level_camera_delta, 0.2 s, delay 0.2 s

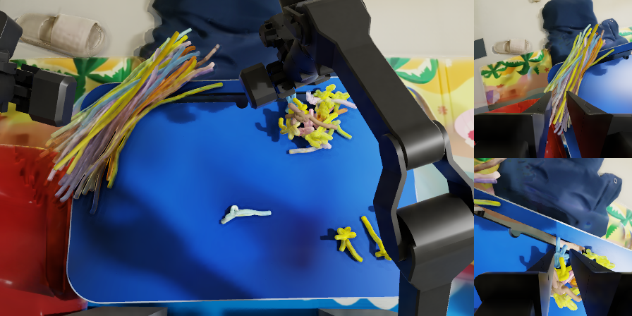R 90 656 318, -7 98 16, 92 0 39, 19. L -285 523 253, 13 89 43, 96 -1 -27, 18. Camera 716, -1 96 27, 100 1 0

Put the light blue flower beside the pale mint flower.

R495524503500501500499 L500500500500500500501
